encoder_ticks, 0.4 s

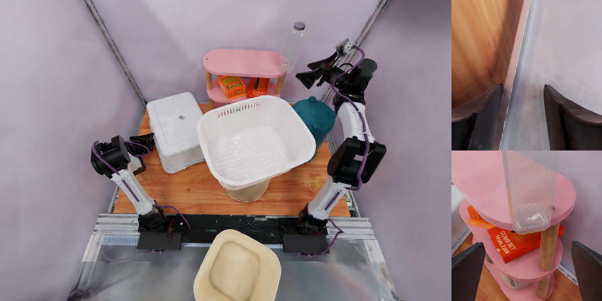R joints -15 111 103 21 -62 12, 539 -293 401, 67 73 9, 74 -67 -1, 85. L joints 32 125 43 65 29 -74, 450 451 41, 96 3 -26, 27 -12 96, 42. Camera -112 11 859, 51 2 -86, 2 -100 -2
1872,3306,3215,2283,1341,2184,85,2407,3474,2537,2788,2377,1208,42

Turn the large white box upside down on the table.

1872,3306,3215,2283,1341,2184,85,2397,3372,2604,2474,2345,1450,44
